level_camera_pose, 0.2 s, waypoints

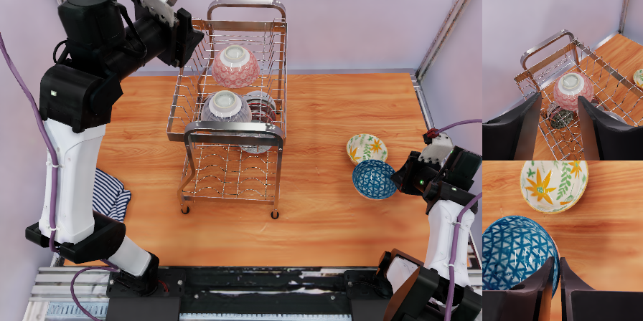R 385 826 435, -15 62 77, 97 24 -1, 4. L -101 408 515, 59 12 80, 77 21 -60, 42. Camera 962, -2 86 51, 100 3 0
R596706359485562577597524499004 L475602379559512580577521440042

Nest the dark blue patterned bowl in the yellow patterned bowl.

R596695363484565575596527498000
